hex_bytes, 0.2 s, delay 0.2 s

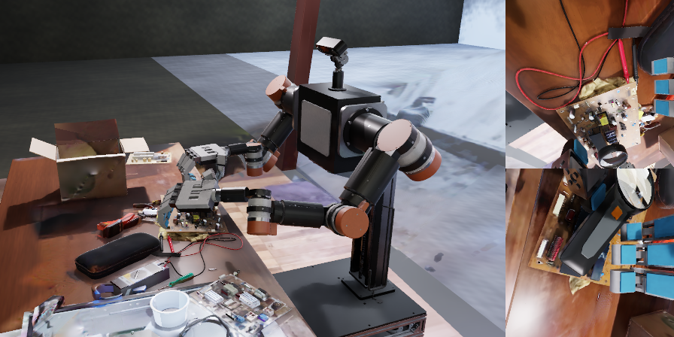R -205 740 1819, -12 99 -3, 99 12 -4, 23, tips -101 -63 138, -103 -116 138, -63 -111 121, -36 -123 113. L -177 705 1539, 20 87 46, -93 32 -19, 124, tips -103 41 146, -145 186 137, -116 205 135, -85 217 135. Base. Head 0 40. Camera 838, 0 34 94, 100 0 0

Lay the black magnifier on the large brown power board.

7F58018217FD7F4800DA2800800800800800800800800800800800800800800800800800800246800800800800800800800800800800800800800800800800800
